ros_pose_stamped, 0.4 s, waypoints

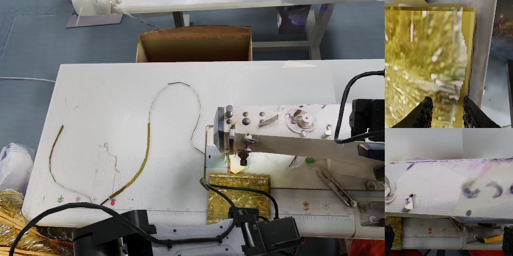R 272 -278 314, 45 -1 -89, -3 -100 -1, 94. L 137 -42 24, 37 1 -93, -93 2 -37, 28. Camera 0 -6 864, 42 10 -90, 5 -99 -9
right_pose: {position: {x: 0.2723, y: -0.2783, z: 0.3139}, orientation: {x: -0.972, y: 0.015, z: -0.234, w: 0.001}}
right_gripper: {position: 0.0940}
left_pose: {position: {x: 0.1367, y: -0.0424, z: 0.0242}, orientation: {x: -0.688, y: 0.700, z: -0.128, w: 0.139}}
left_gripper: {position: 0.0282}

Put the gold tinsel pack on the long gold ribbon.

left_pose: {position: {x: 0.1365, y: -0.0390, z: 0.0158}, orientation: {x: -0.695, y: 0.694, z: -0.131, w: 0.138}}
left_gripper: {position: 0.0000}
